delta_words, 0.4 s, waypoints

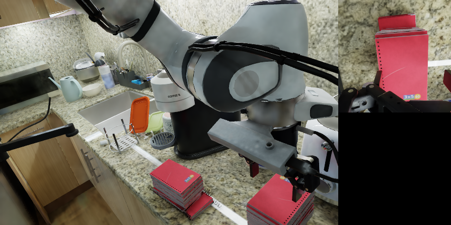R 142 370 343, 1 100 2, -56 -1 83, 88. Camera 498, -9 43 90, 98 20 0

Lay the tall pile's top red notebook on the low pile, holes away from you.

R right 13 down 10 near 4 tipnear 1 ccw 4 tipleft 1 open 1
